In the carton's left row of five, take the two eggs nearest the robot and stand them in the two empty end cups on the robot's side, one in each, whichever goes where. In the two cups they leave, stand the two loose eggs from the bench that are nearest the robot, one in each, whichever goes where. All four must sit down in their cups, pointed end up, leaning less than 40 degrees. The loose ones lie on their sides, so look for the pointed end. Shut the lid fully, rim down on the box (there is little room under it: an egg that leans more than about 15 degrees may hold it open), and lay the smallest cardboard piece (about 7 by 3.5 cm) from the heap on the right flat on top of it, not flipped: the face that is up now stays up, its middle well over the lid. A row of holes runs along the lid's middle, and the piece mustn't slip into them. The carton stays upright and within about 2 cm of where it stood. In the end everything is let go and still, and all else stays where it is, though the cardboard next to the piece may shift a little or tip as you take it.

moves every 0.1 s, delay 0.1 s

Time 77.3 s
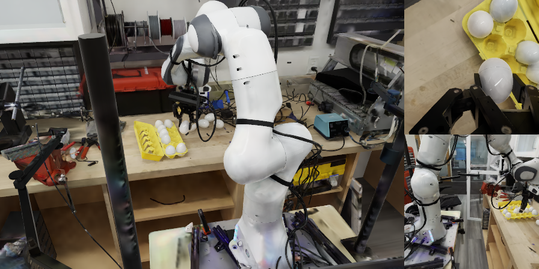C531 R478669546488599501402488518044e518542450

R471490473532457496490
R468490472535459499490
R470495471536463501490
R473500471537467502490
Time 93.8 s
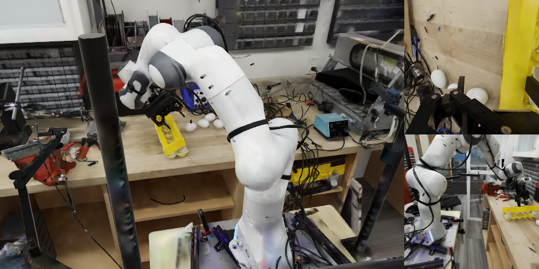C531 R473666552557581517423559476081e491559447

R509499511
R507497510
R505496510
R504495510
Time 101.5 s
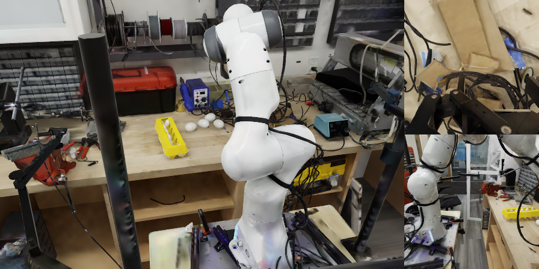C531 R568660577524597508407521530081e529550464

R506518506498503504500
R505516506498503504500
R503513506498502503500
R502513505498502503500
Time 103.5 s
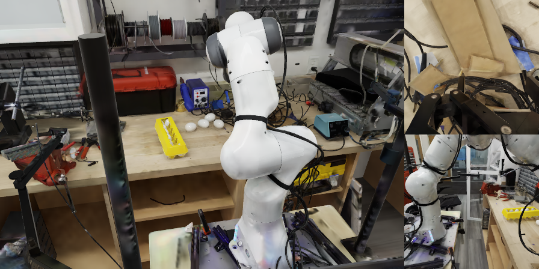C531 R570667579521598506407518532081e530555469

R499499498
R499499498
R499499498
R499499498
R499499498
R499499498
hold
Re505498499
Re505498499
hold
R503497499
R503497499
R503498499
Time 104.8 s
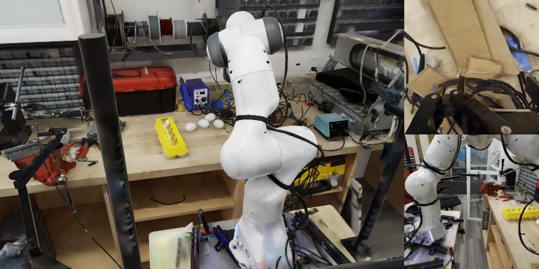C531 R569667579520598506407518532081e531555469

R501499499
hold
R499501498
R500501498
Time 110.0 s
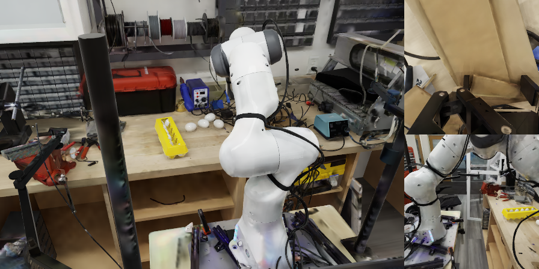C531 R576687579521598506407518531066e534565477

R498503499499500500460
R499502500500500500460
R499502500500500500460
hold
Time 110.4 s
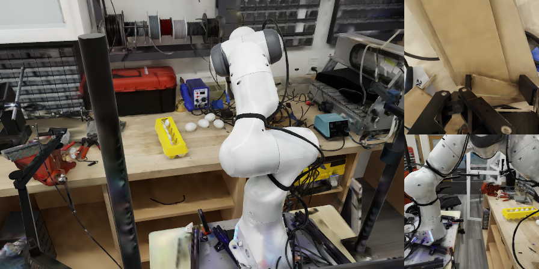C531 R575687579521598505407518531066e533564476

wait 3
R497501494
R494499488
R491492482
R489485477
R491462482
R494441489
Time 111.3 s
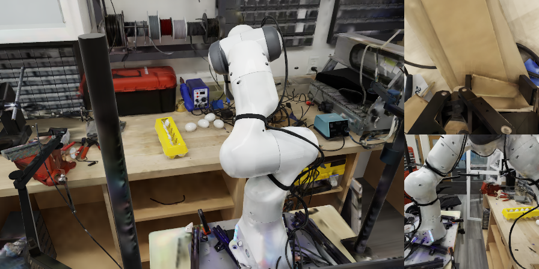C531 R572686574520598504406518530066e532560473

R481433491501496500490
R466433487500493501490
R456453484499491501490
R454472483498490501490
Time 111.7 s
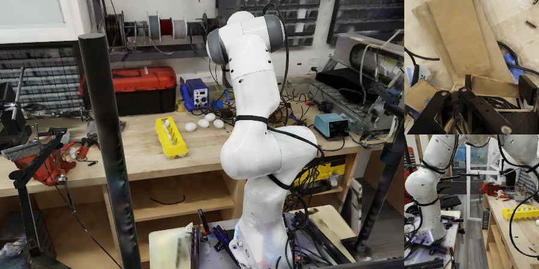C531 R562669573517598507404515525066e530551465

R456486483498490500490
R470493488499492499490
R471494490499491499490
R469492492500490499490
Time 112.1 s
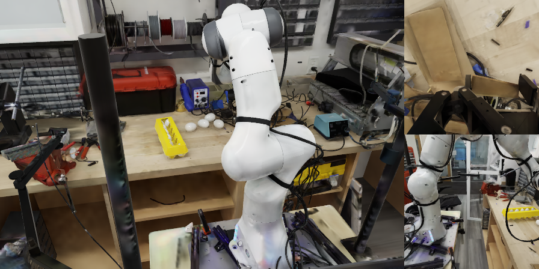C531 R549667568515599506402514517066e527546459

R464491493501489500490
R470490495502491500490
R468490496502491500490
R467490496503490500490
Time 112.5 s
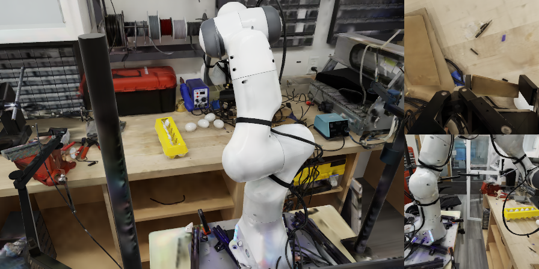C531 R537667564512599505401512508066e525544457

R463490496503489500490
R470490498503491500490
R469490498503491500490
R467490499503490500490
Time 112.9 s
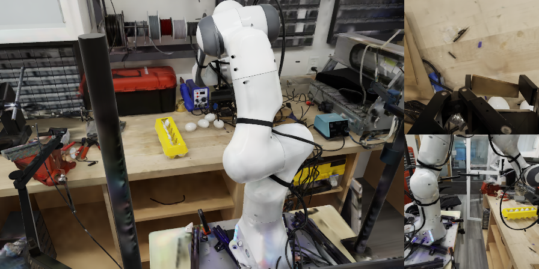C531 R525667561510599506400510499066e524543454

R463490498503489500490
R470491500504491500490
R469491499504491500490
R468491499504490500490
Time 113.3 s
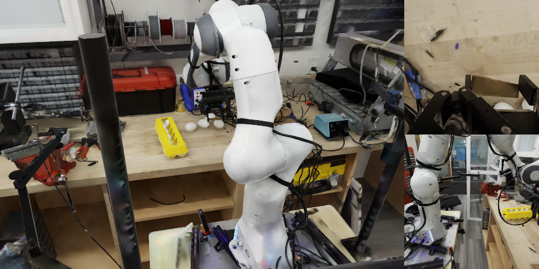C531 R513667559507599507401508491066e522542452

R463491498504489500490
R470490500504491499490
R468491500504491500490
R466491500504491500490
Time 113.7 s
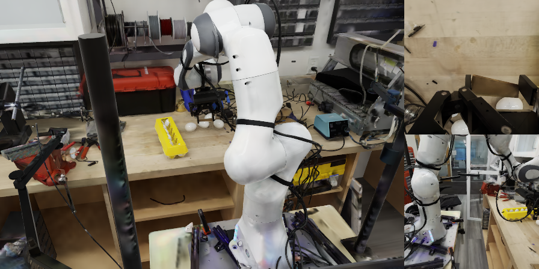C531 R501667556505599509402507482066e520541450

R462491500504490500490
R470491501504491500490
R468491502504491500490
R466491502504491500490
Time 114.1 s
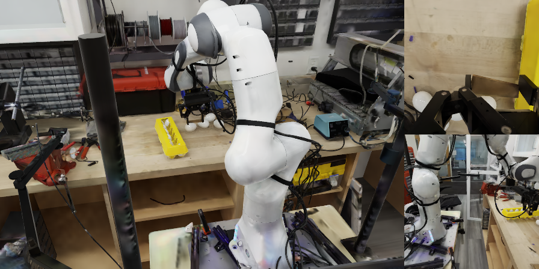C531 R489667553503600509404505473066e518541449

R461490502504490500490
R468490504504491500490
R466491506505491500490
R466492508505491500490
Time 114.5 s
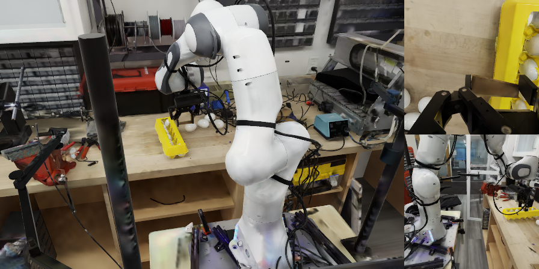C531 R478667549500599510406504465066e516541448

R466493508505491500490
R472494510504493500490
R479501513504494499490
R485506516504496499490
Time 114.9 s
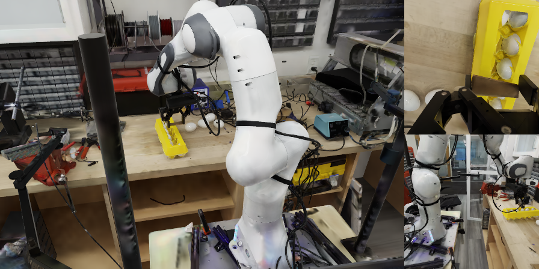C531 R468666546498599511409503459066e514542447

R489510517504496499490
R490511518504497499490
R490509518504497499490
R491506519504498499490
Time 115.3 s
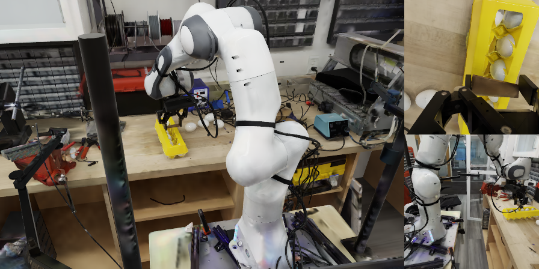C531 R466670545498599511410503456066e513543448

R493505519504498499490
R494505519504499499490
R495506519504499499490
R495506519504499499490
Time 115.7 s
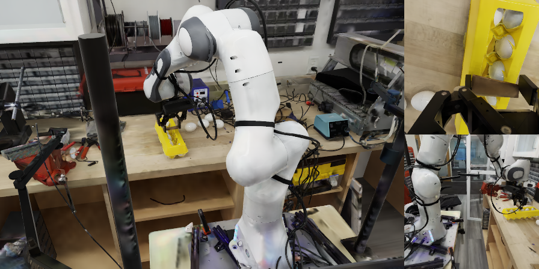C531 R466672545498599512410504456066e512544449

R495504518503499500490
R495501518503499500490e500507510
R495499518503499500490
R496498519503499500490
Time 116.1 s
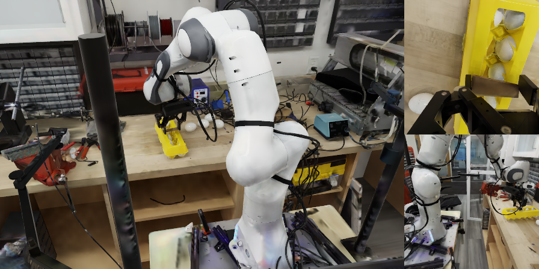C531 R465674545498599511411503455066e511544449

R498497520504500499490
R499497520504500499490
R499499517
R498500511
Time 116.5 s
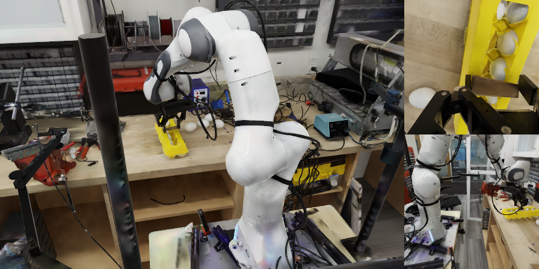C531 R465673548498599514411505454066e511545450

R498501506
R498501502
hold
hold
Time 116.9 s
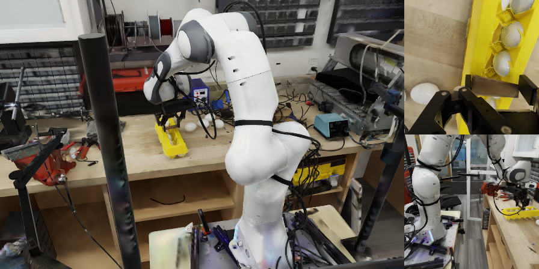C531 R464673550499599515411506455066e511546452

R501499499
R501499499
R501499499
R501499499
R501499499
R501499499
R501499499
R501499499
R501499499
R501499499
R501499499
R501499499
R501499499
R501502499
R501505499
R501505499
R500508499
R500511499
R500511500
R500513500
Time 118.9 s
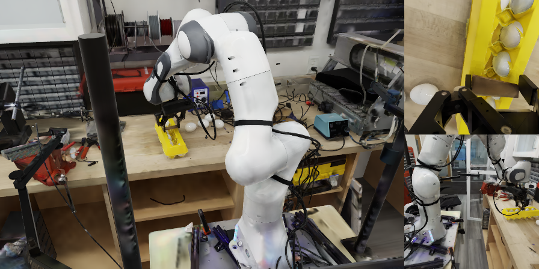C531 R464674550499599515411506455066e511547452

R500514500
R499513500
R499514500
R499514500
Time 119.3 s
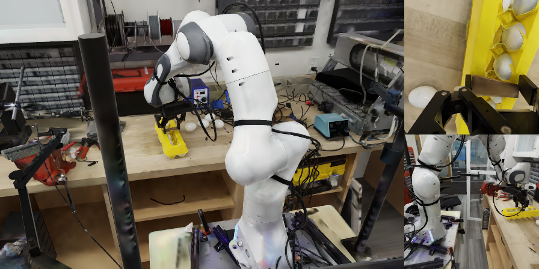C531 R464676550499599515411506455066e510547453

R499512500
R499509500
R500500500
hold
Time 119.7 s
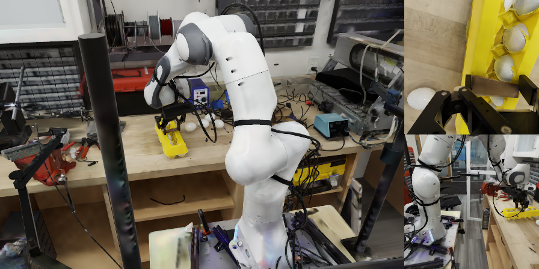C531 R464677550499599515411506455066e510548453

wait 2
R500500500500500500519
R500500500500500500519
R500500500500500500519
R500500500500500500513
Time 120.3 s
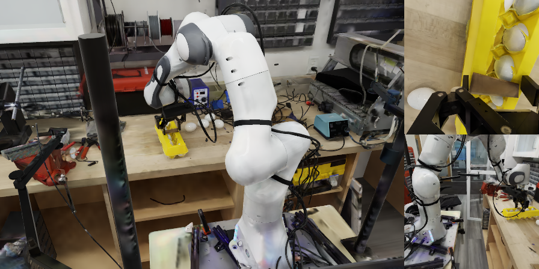C531 R464677550499599515411506455080e510548453

R500500500500500500505
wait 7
R500493500
R500487500
R500470500
